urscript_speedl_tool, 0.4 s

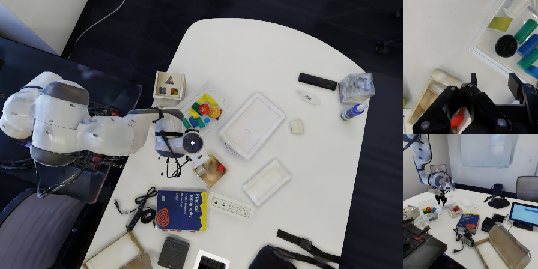R -46 1263 198, -4 99 13, 25 -12 96, 49. Camera 1423, 0 98 19, 100 0 0

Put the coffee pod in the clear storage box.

speedl(in_tool([-0.041, -0.076, 0.008, -0.13, 0.13, -0.68]), a=5)
rq_move(110)
